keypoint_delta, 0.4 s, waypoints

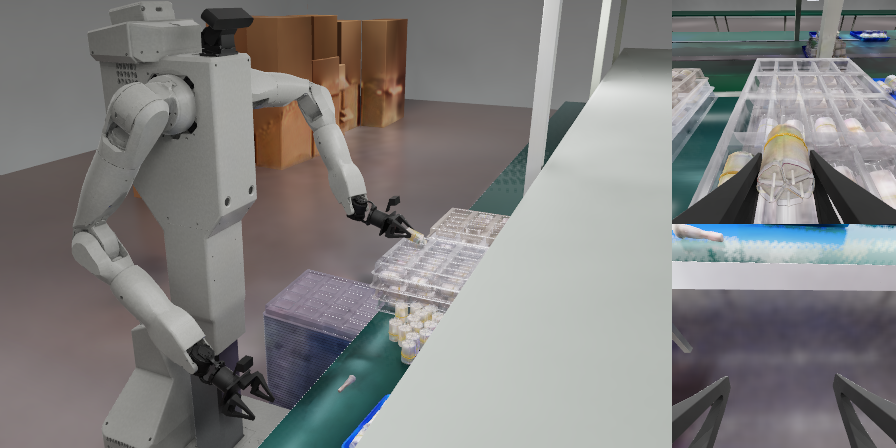R -197 1008 1362, 82 39 -42, -46 -1 -89, 89. L 255 764 2000, 85 26 -45, -46 0 -89, 40. Base. Camera 955, 0 34 94, 100 0 0

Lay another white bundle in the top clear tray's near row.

R500500500498500496502500504 L505511495506498510496498489 B500500500
